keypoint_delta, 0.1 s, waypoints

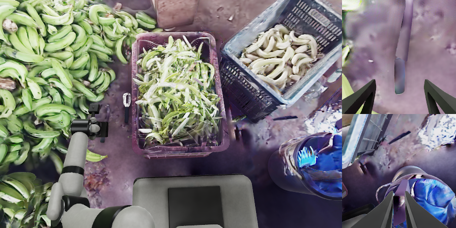R 598 591 210, 6 97 21, 93 2 -35, 14. L -306 960 232, -1 98 21, 100 1 1, 60. Camera 1032, 3 95 31, 100 -3 0

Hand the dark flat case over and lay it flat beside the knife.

R364526637444465552420471580 L501500501494500501503499499
